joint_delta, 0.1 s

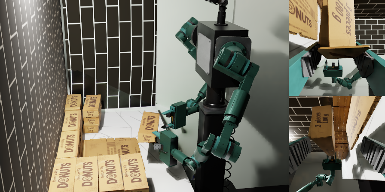R joints -133 97 79 -89 -24 -43 95, 211 -107 129, 82 57 0, 1 -1 -100, 80. L joints 63 46 11 -91 -65 -51 -63, 303 178 163, 40 -91 0, -2 -1 100, 49. Camera 523 1712 954, -10 -93 -34, -99 11 0

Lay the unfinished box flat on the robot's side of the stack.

R492505507491506500496499 L543526465481445507582489
